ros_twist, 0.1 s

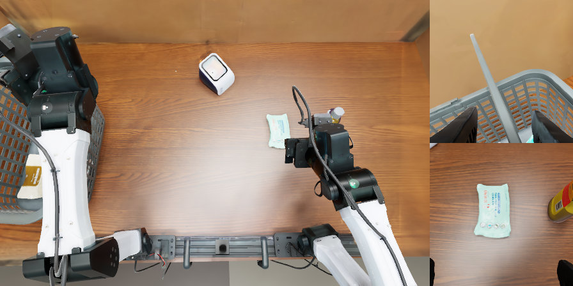R 267 -218 202, 63 0 -78, 0 -100 0, 92. L 340 434 435, 30 93 -21, 90 -35 -27, 40. Camera 29 34 896, 33 -1 -95, -2 -100 0

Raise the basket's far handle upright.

right_twist: {linear: {x: 0.000, y: 0.000, z: 0.000}, angular: {x: 0.00, y: 0.00, z: 0.00}}
right_gripper: {position: 0.093}
left_twist: {linear: {x: 0.000, y: 0.000, z: 0.000}, angular: {x: 0.00, y: 0.00, z: 0.00}}
left_gripper: {position: 0.040}
